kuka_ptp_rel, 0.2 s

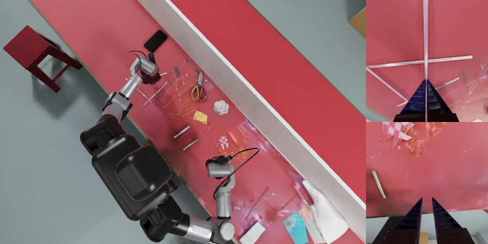R joints -42 -58 46 -112 -63 90 -35, 296 -231 102, 0 0 -100, 0 -100 0, 26. L joints -25 32 19 -67 26 94 41, 338 446 23, 0 0 -100, 92 -39 0, 5. Camera 211 -63 1498, 9 12 -99, 80 -60 0

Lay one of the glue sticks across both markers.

R: GRIP(26.0)
L: PTP_REL {A1 0.32, A2 0.74, A3 0.64, A4 -3.80, A5 0.65, A6 3.72, A7 -0.97}
L: GRIP(0.0)
